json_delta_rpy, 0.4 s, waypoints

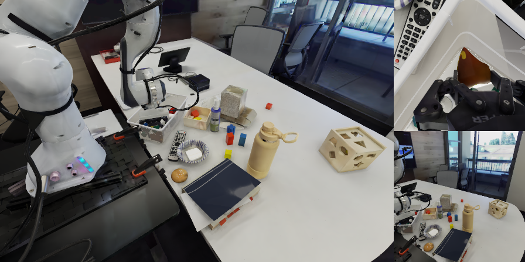R 320 182 12, -7 -20 -98, -94 33 0, 70. Camera 81 -543 684, 43 62 -66, 82 -57 0

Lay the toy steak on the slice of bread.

{"arm": {"position": {"x": 7.2, "y": -3.0, "z": 136.9}, "rotation": {"roll": -0.4, "pitch": 0.4, "yaw": 0.0}, "grip": 0.35}}
